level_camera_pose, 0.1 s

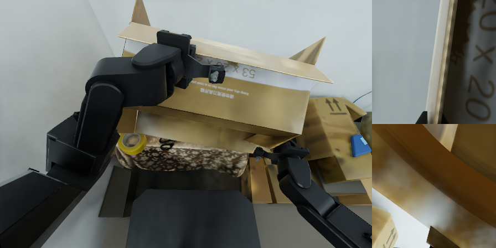R 333 476 221, 21 18 96, -1 -98 18, 0. L 11 222 328, 43 26 86, -5 96 -26, 7. Base. Camera 653, -1 87 49, 100 1 0
R583619305521518596499402518000 L503556332543526586495596474007 B500500500

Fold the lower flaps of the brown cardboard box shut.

R582617305518516597503401516000 L505555331546525585495597474000
